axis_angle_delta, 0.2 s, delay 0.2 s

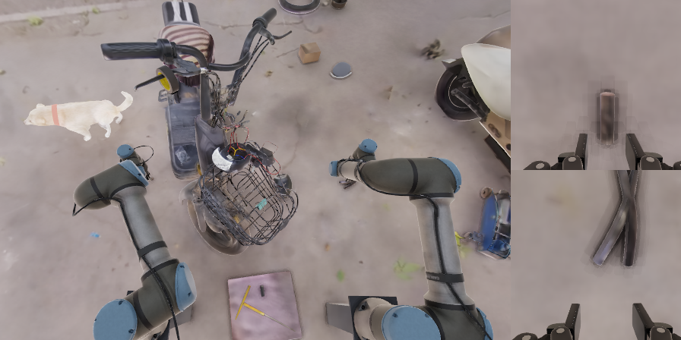R 696 -475 124, -6 5 -100, -83 -56 2, 48. L 704 676 46, -1 0 -100, 89 45 0, 37. Camera 77 21 1467, 43 1 -90, 2 -100 0

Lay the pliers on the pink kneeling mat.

right position: 1.4 -8.1 -7.8; rotation: -0.33 -0.33 -0.88 9.8; gripper: 4.9
left position: 0.0 0.0 0.0; rotation: -0.19 0.46 -0.86 0.1; gripper: 3.6
